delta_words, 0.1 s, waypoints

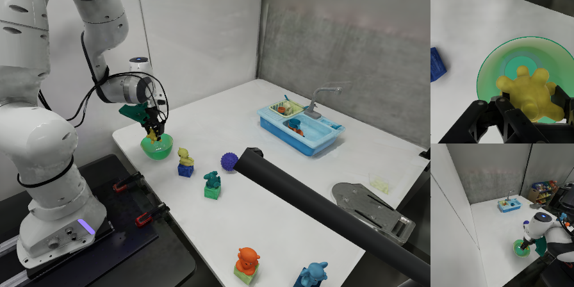R -280 624 825, -1 100 -2, -82 0 57, 55. Camera 752, 0 63 78, 100 0 0

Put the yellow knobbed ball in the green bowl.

R down 7 away 14 tipaway 1 cw 1 close 40
